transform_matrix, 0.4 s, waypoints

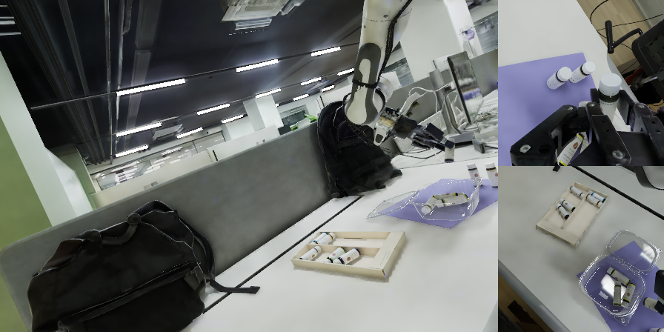R 431 -342 166, -65 -23 -73, -69 58 43, 23. Camera 75 582 391, 86 -51 -6, -49 -79 -38
matrix: -0.324 -0.689 -0.648 0.431 -0.781 0.582 -0.227 -0.342 0.534 0.433 -0.727 0.166; gripper: 0.023

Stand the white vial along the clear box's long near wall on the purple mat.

matrix: -0.303 -0.585 -0.752 0.459 -0.244 0.811 -0.532 -0.407 0.921 0.023 -0.389 0.097; gripper: 0.000
